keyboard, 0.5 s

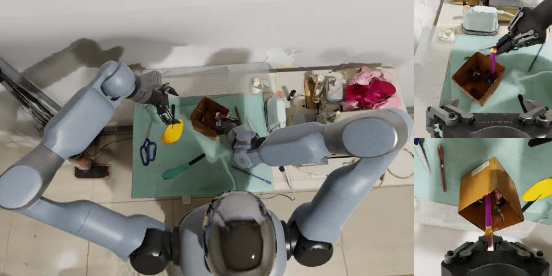R 31 1054 408, -29 70 65, -92 -2 -38, 9. L -109 983 408, 49 87 6, 12 0 -99, 103. Camera 1267, -1 96 29, 100 1 0

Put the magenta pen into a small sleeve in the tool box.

R> f37 s2 x6
